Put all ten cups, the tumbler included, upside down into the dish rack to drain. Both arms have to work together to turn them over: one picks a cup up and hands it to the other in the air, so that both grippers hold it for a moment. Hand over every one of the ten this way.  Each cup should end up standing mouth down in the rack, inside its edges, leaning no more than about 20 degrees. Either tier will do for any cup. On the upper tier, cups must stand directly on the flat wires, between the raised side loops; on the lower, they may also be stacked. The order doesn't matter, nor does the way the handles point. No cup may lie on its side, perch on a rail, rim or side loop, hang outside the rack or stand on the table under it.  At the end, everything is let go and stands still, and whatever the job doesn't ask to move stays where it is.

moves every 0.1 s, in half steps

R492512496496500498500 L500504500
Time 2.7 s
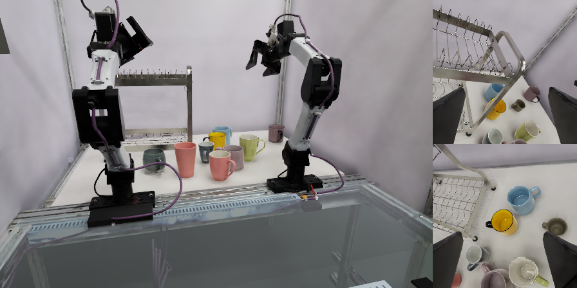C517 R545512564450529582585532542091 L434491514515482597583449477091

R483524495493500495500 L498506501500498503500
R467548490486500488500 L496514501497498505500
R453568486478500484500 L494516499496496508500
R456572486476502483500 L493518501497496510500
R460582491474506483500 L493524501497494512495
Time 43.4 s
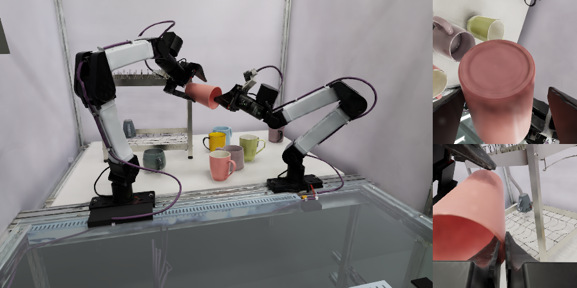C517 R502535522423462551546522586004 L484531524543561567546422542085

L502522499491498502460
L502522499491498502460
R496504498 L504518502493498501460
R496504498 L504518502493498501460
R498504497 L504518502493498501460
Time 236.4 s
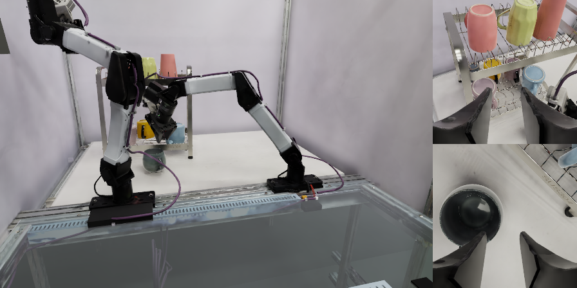C517 R444581525458574552566486574038 L389491513529500596595490471032

R509512508507506492500 L479536499488502459500
R512512509507506492500 L480540500486502460500
R512510509507506492500 L480546500485502458500
R512510509507506492500 L478552502484500457500
R512510509507506492500 L477554503484500457500
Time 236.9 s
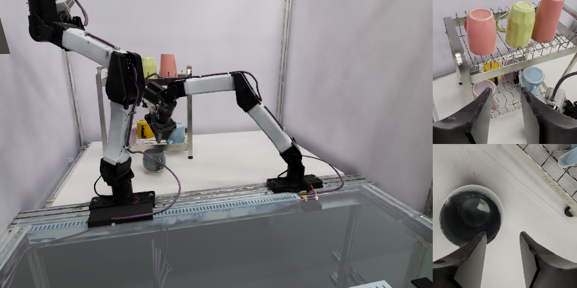C517 R444581526459575553567485573038 L389489512530500595595491470032

R512510509507506492500 L477554503484500457500
R508508507506504495500 L480550503485500458500
R505502506 L488542501487500464500
L500530500491500472500
L506516498494500482500
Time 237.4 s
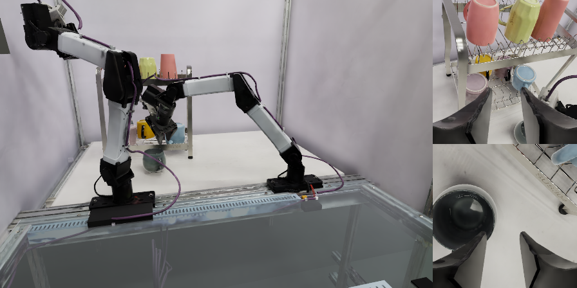C517 R445582527463574556568481571038 L385495513530500596592475472032

L508506497497500490500
L508500497
L506498498
L506496498
L506494498
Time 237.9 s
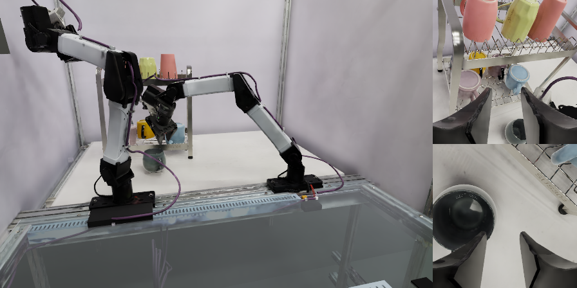C517 R445583527463574556568480571038 L386496513529501596591469472032

L504494499503500508500
L500496500502500506500
R499494498
R499494498 L496498501
R499494498 L497500502
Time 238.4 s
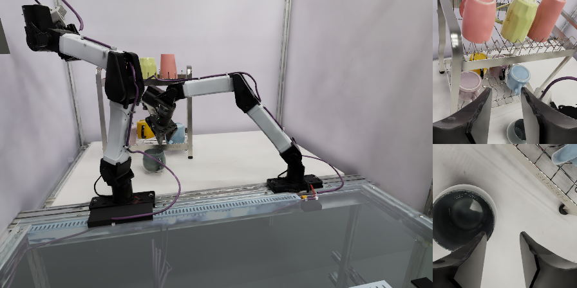C517 R445583527463574556568480571038 L387496512529500596591471472032

R499494498 L497500502
R499496498 L496500501
R499496498
R499494498
R499496498
R499496498
R499496498
R499496498 L503496500
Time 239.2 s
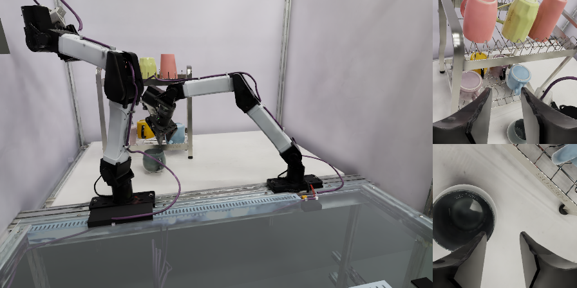C517 R445583527463574556568480571038 L386496513530500596591471472032

R500496500 L503496500
R500496500
R499496498
R499496498
R500496500
